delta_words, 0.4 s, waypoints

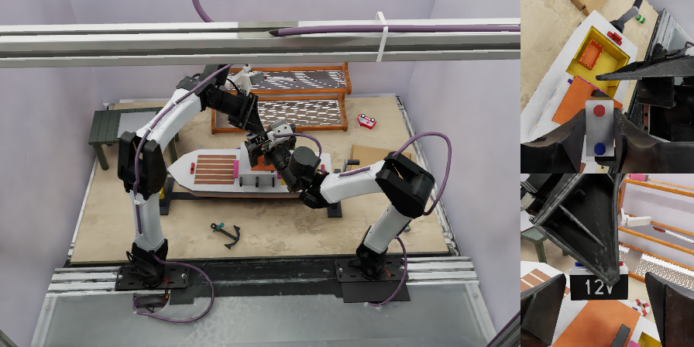R 1 904 928, -51 -19 84, 86 -13 49, 87. L -2 897 947, 85 52 8, 38 -50 -78, 28. Camera 1172, 0 75 66, 100 0 0

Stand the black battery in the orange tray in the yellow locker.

R left 1 down 4 away 1 tipright 1 open 1 L right 2 up 4 away 2 tipaway 1 tipright 1 close 28
